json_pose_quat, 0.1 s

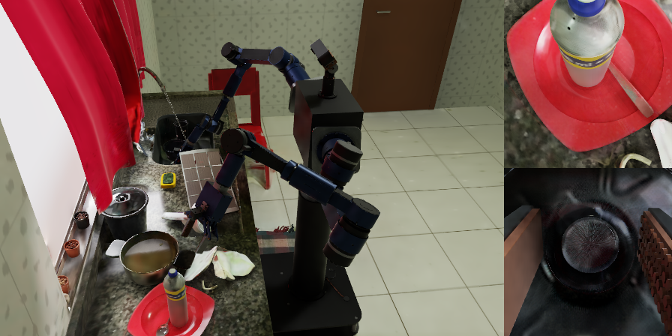R 597 -523 33, 54 -8 -84, -14 -99 0, 39. L 472 546 482, 49 29 -82, 50 -87 -1, 74. Base. Camera 402 1464 1360, -9 -82 -56, -99 11 0
{"right": {"position": [0.597, -0.523, 0.033], "rotation": [0.020, 0.957, -0.065, 0.282], "gripper": 0.039}, "left": {"position": [0.472, 0.546, 0.482], "rotation": [0.079, -0.923, -0.244, -0.288], "gripper": 0.074}, "base": [0.000, 0.000, 0.000]}

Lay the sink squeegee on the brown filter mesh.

{"right": {"position": [0.596, -0.522, 0.038], "rotation": [0.021, 0.957, -0.065, 0.281], "gripper": 0.040}, "left": {"gripper": 0.075}}
